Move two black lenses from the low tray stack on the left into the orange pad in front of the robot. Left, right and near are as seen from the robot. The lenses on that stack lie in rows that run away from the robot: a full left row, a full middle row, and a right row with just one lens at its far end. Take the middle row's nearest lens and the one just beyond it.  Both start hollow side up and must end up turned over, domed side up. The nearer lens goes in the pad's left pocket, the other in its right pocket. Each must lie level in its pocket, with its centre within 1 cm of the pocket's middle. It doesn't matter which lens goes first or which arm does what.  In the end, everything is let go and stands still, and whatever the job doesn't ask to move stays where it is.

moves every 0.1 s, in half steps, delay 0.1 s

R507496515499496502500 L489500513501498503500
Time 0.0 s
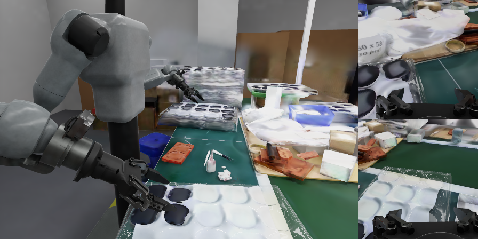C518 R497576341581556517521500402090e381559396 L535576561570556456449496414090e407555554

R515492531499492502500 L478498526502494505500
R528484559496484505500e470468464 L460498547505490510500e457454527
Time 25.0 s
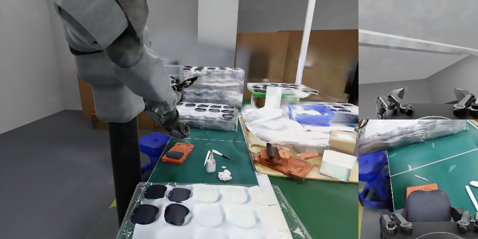C518 R497593461520570568592510462076e471487334 L516534512548458423425526439088e393545552

R464552500482496485490
R466544507490496492490
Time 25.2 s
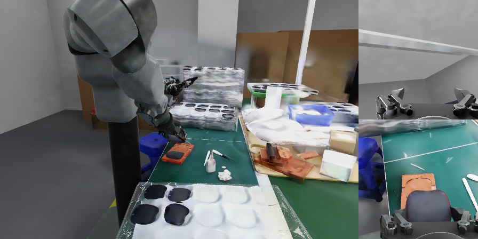C518 R496597461524573564592503462076e474489336 L516534512548458423425526439088e393545552

R479530505494496498490
R482524504
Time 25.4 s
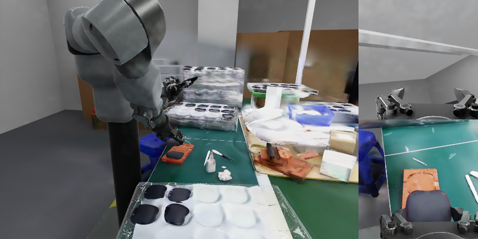C518 R493601461525574562593499463076e477492338 L516534512548458423425526439088e393545552

R493512502e500512500
R496506501e496510499
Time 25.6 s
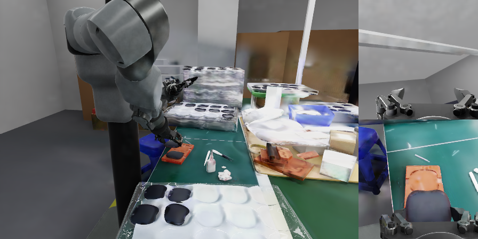C518 R492602461525575562593499464076e478493338 L516534512548458423425526439088e393545552

hold
hold
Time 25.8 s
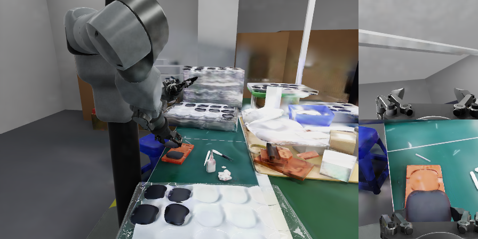C518 R492602461525574562593499464076e478494338 L516534512548458423425526439088e393545552

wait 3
R503502516
R509504529
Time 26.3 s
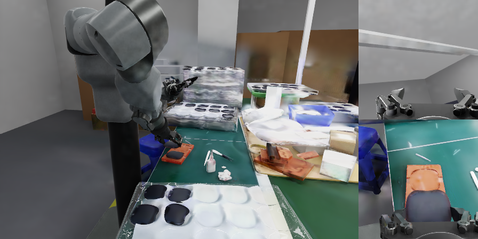C518 R493602462525575562593500463076e479495339 L516534512548458423425526439088e393545552

R517508555
R522512569
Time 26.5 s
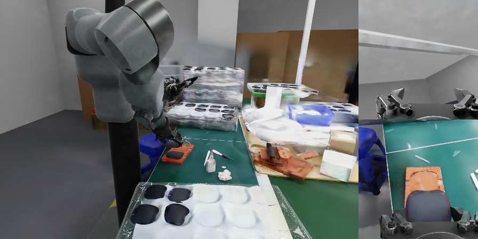C518 R495603466525575561593500463076e483497342 L516534512548458423425526439088e393545552

R523514580
R522516582
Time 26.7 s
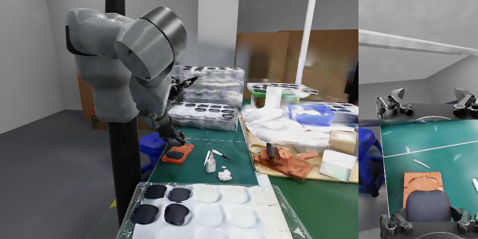C518 R497605473525575561593499463076e489501348 L516534512548458423425526439088e393545552

R521526578e546556561
R518534574e536558559
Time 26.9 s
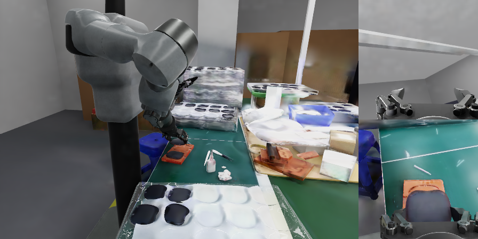C518 R500607480525575562593499463076e494506354 L516534512548458423425526439088e393545552

R510540550
R503538533
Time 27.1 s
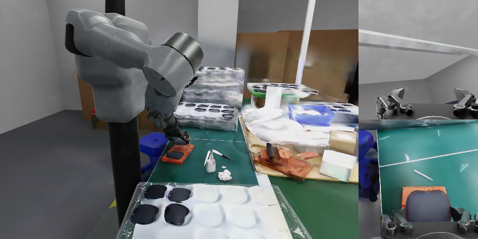C518 R502610484525575562593499463076e496510357 L516534512548458423425526439088e393545552

R501532515
R499526508
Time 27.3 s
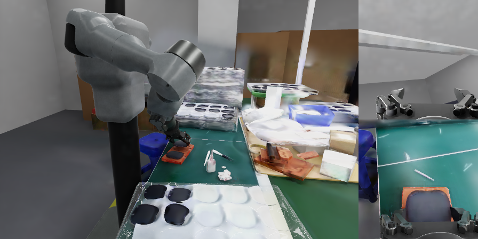C518 R503614487525575562593499463076e497513361 L516534512548458423425526439088e393545552

R496518505
R495516502
